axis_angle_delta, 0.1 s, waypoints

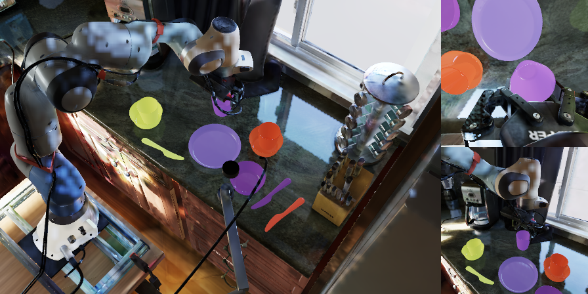R 580 -150 144, 4 3 -100, -2 100 3, 77. Camera -148 -750 1292, 42 35 -84, 65 -76 0

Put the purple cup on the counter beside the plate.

position: 3.2 4.4 -2.1; rotation: -0.45 0.74 -0.50 3.3; gripper: 3.7
